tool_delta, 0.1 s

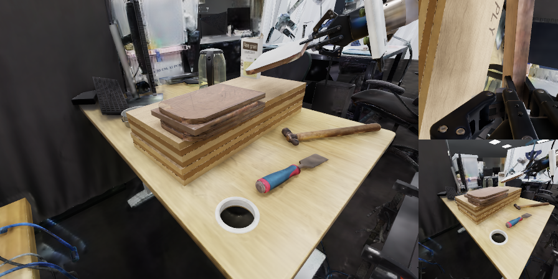R 288 75 674, -78 40 48, -40 -91 11, 15. Camera 357, -2 50 86, 100 4 0

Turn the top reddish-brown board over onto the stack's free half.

R495473514483489507485
